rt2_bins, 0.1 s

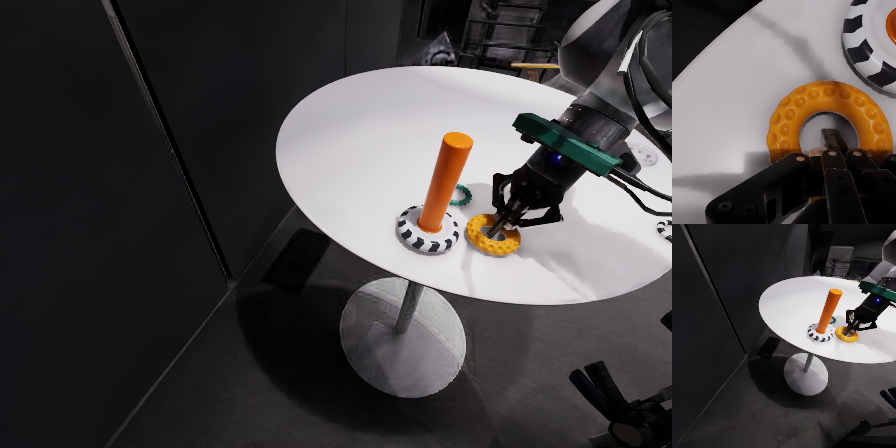R 521 108 15, -5 57 -82, 99 12 3, 0. Camera 294 519 431, 62 -29 -73, -42 -91 0

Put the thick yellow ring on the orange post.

0 126 121 128 128 128 128 254
